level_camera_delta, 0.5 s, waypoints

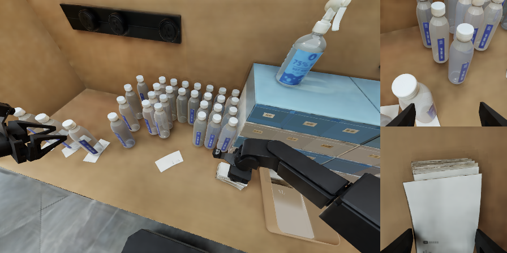R 189 519 187, -2 100 0, 38 0 92, 59. L -393 337 233, 46 53 71, 84 0 -54, 61. Base. Camera 571, 2 78 62, 100 -3 0

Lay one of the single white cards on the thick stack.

R500508501500500500494 L500500500500500500502 B500500500
